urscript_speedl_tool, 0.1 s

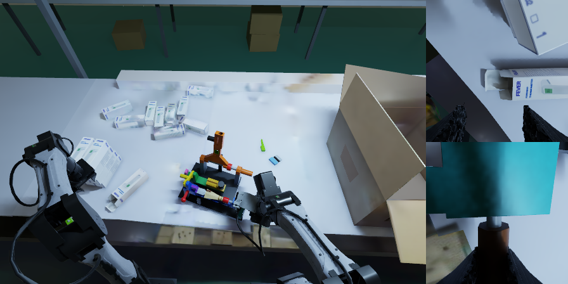R 153 783 303, -9 95 30, 32 -25 91, 20. L -458 702 370, -6 99 13, 61 -7 79, 46. Camera 872, -1 78 62, 100 1 0

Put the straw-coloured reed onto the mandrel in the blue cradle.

speedl(in_tool([0.000, 0.000, 0.000, 0.00, 0.00, 0.00]), a=5) # right
rq_move(214) # right
speedl(in_tool([0.025, -0.122, 0.042, 0.06, -0.12, 0.03]), a=5) # left
rq_move(127) # left
